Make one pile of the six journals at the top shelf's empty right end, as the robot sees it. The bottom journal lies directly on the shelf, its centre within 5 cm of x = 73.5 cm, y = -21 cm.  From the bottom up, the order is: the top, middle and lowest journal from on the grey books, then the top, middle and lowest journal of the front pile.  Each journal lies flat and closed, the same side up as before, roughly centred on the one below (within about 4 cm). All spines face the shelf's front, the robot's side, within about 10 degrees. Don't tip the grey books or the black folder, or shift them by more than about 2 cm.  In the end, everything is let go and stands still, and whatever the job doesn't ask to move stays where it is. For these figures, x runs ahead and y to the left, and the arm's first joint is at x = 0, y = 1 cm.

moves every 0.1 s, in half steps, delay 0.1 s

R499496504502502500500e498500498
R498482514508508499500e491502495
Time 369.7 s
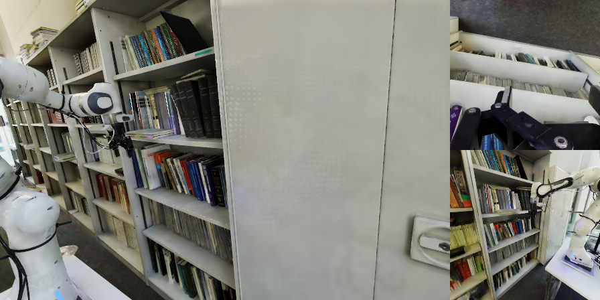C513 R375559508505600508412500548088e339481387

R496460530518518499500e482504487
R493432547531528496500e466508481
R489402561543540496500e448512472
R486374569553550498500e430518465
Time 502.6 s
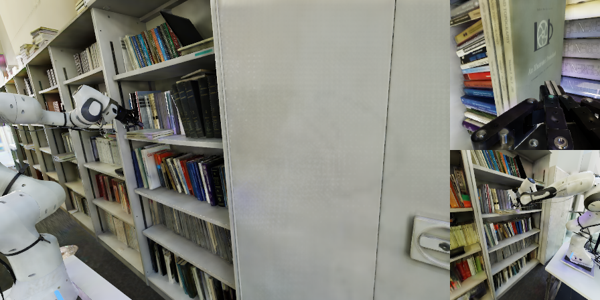C513 R381526565553559561536419547001e303499418

R482468526506498501499
R482468526506498501499
R482468526506496499499
R485474522506496501499
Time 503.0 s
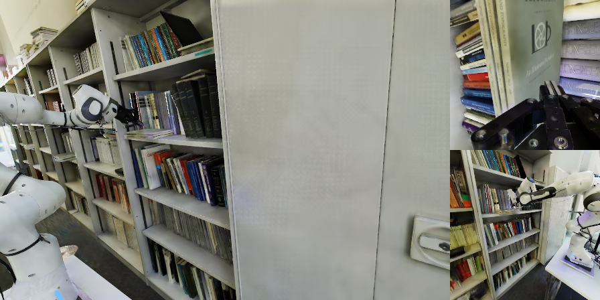C513 R380524567553559562536419546001e303499419

R490484515
R495492509
R499498504
hold
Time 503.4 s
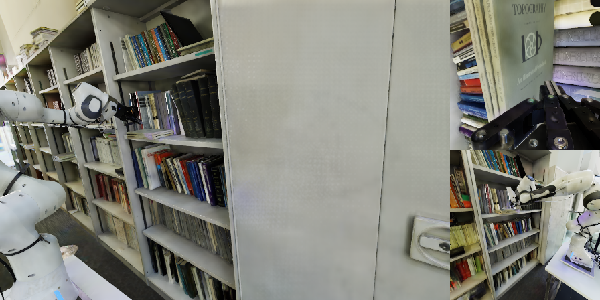C513 R379521569551558563537419545001e305498419

hold
hold
hold
hold
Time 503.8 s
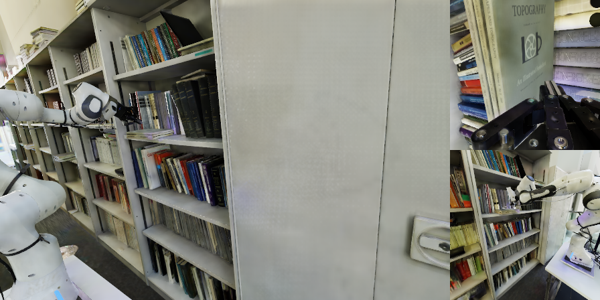C513 R379521569551558563537419545001e305497419

hold
R502502498
R503502496
R503504496
R503502496
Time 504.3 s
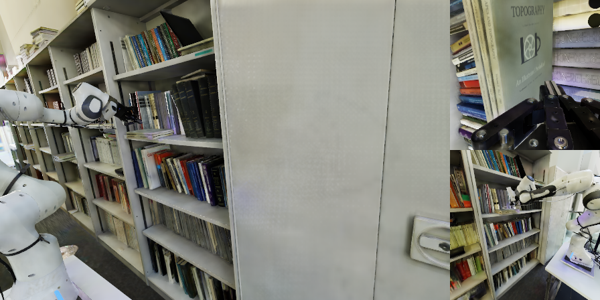C513 R379521569551558564537418545001e305497419

hold
hold
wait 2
R507502521493500503499
R518506543489500506499
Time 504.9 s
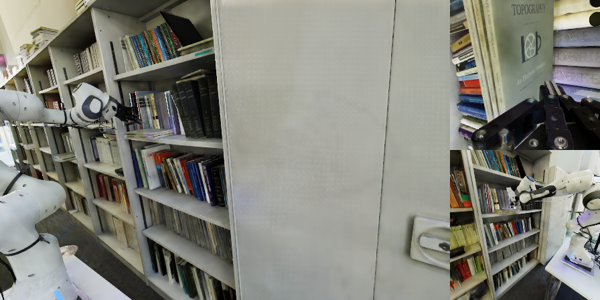C513 R379522569551558564536418545001e306498421

R528508567482498512499
R536506586479496519499
R534496584479494521499
R532486586480492523499
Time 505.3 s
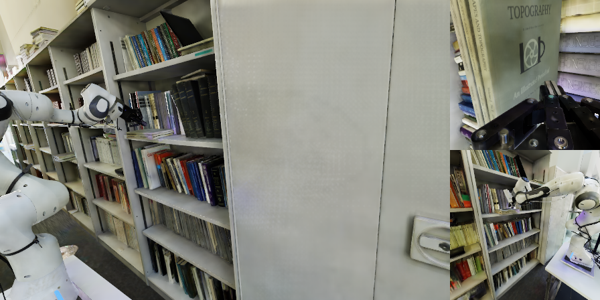C513 R384527579550565558540424551001e312499431

R528480587478492523499
R519478580481490521499
R518480584479490521499
R514484583479490521499
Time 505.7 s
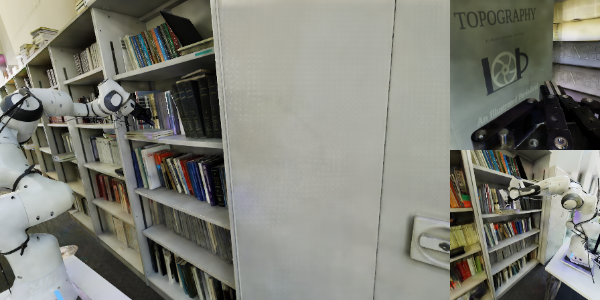C513 R391528589542575552546433559001e325502445

R510486572482492515499
R508502566486492510499
R502516557489492504499
R491518545491492503499
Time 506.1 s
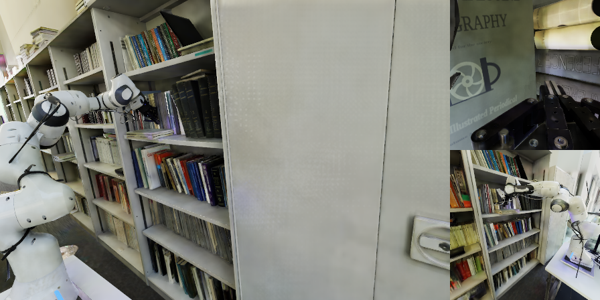C513 R395529598536581547550441564001e337509456

R487516532494492501499
R483510522498494502499
R482506513497494504499
R480498509499494504499
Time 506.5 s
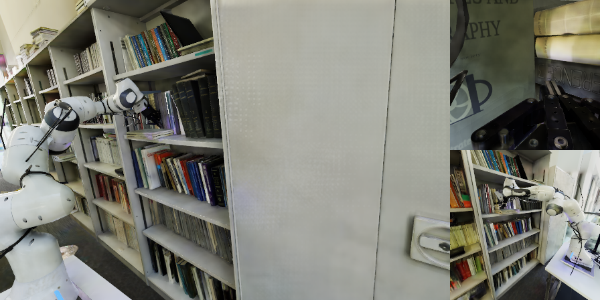C513 R396534602537582545549442565001e340514461

R483496506499494504499
R485498506501494504499
R485502504501494504499
R485508504501494504499
R485508504501494504499
R485508504501494504499
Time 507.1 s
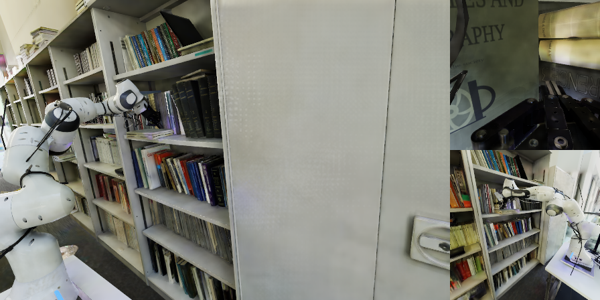C513 R396535602537581545549442565000e340514461

R485506504499494504499
R484506502499494504499
R484506502499494504499
R484506502499494504499
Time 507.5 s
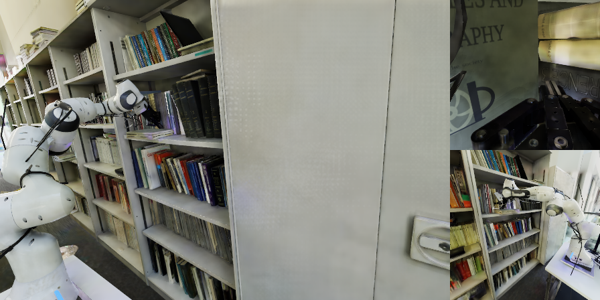C513 R396535602537581545548442565000e340515461

R484506502499496506499
R486506500
R488504498
R492498497
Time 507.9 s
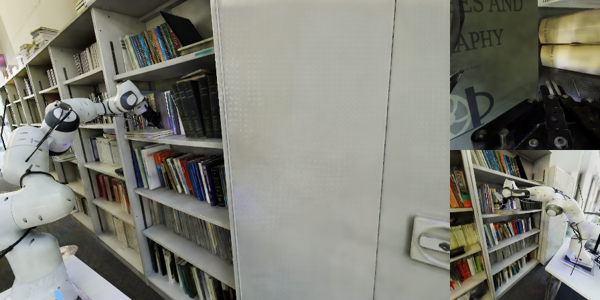C513 R395536603534582546548443566000e339515461

R495496495
R499494494
R501494494
R501494494
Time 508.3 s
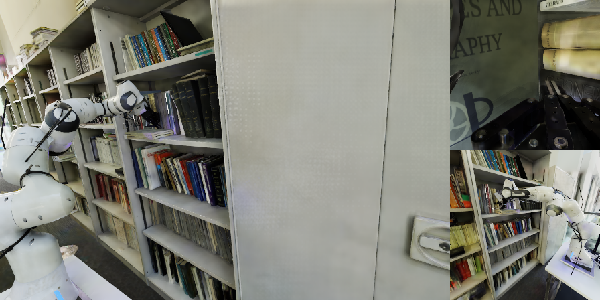C513 R394537603534582546548443566000e339515461

R501494494
R501494494
R503494496
R502494498
R502494500
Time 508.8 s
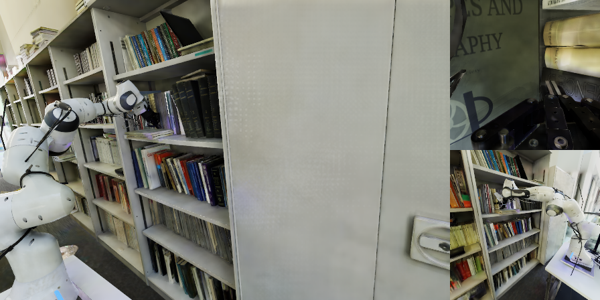C513 R394537602534583545549444567000e339515461

R502494502
R502494502
R502494502
R502496502
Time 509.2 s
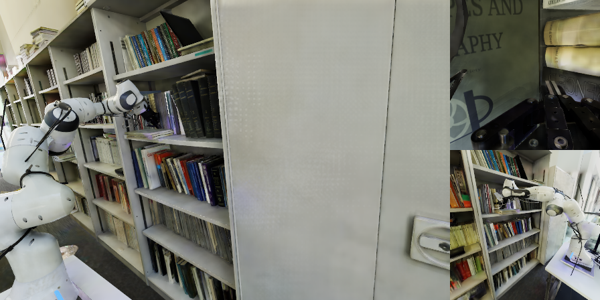C513 R394536602533583545549444567000e339514461

R504496503
R504498503
R504498503
R504500503
R500500498
R495500493
R492500489
R488500484
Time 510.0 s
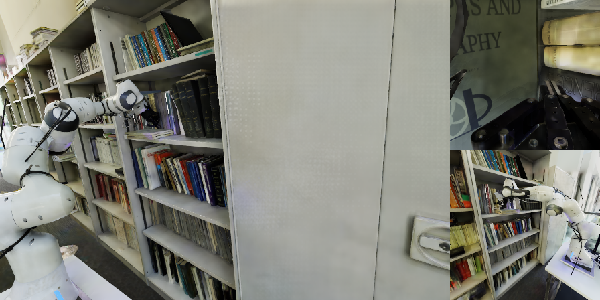C513 R394536602534583545549444567000e339514461

R488504482
R489504480
R489506478
R491508478
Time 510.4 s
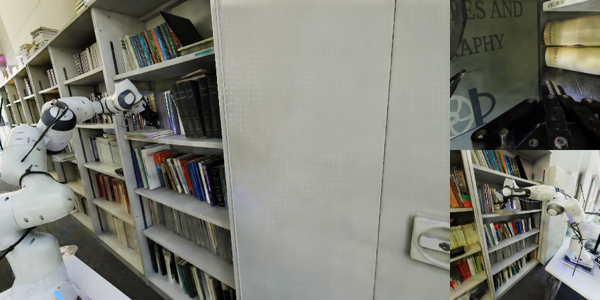C513 R392535601533583545549444566000e337513459

R492510483
R494512485
R498514488
R499514490
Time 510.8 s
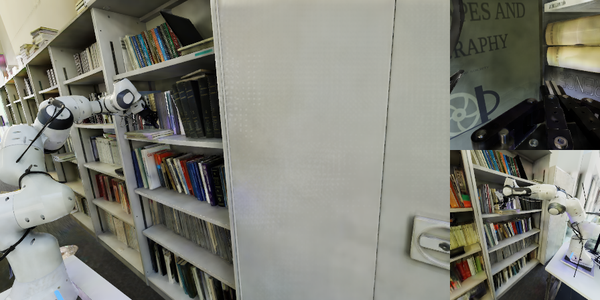C513 R391534600533582546550443566000e336511458

R499514490
R499514490
R499514490
R499514492
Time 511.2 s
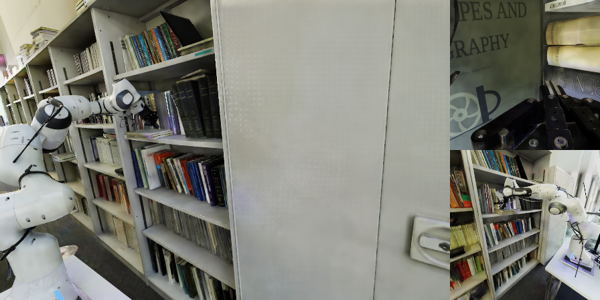C513 R391534599534581547548442566000e335511457

R499514492
R501514494
R501514496
R501514496
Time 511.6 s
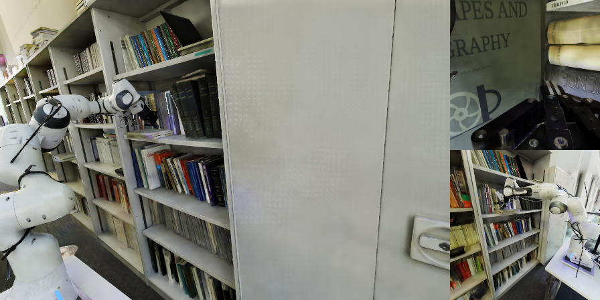C513 R391534599534582547548442566000e334510456

R501514496
R501514496
R501514496
R500514498
R500514498
R500514498
R497514491
R494516487
R492516485
R492516487
R494516489
